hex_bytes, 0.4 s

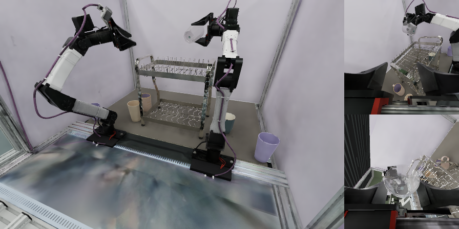R 120 46 939, -86 -1 50, 17 94 31, 80. L -203 69 851, 92 -17 36, 39 32 -86, 92. Camera 584, 0 51 86, 100 0 0

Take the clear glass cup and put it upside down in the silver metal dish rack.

6966FF90D8087B893793187D7CA9736528E3B2E014
